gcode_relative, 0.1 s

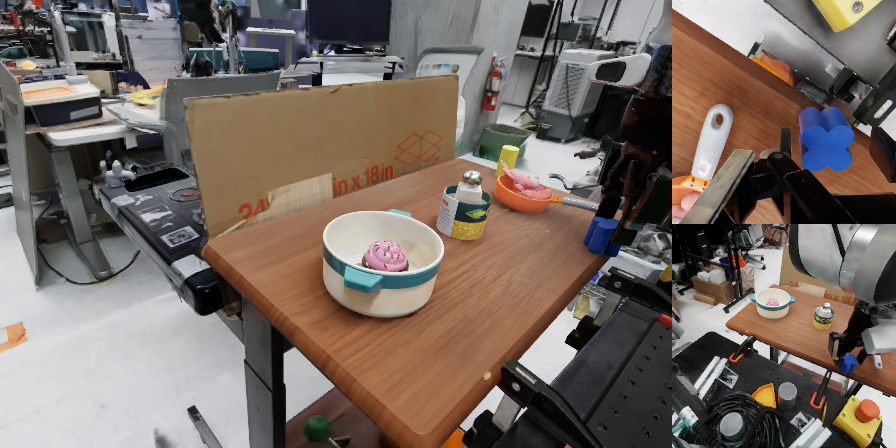R 394 -147 37, 0 0 -100, -64 77 0, 61. Camera 268 428 264, 68 -55 -48, -60 -79 6

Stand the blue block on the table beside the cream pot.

G91 G1 X-0.1 Y0.8 Z0.2 A0.0 B0.0 C0.0 S60.1
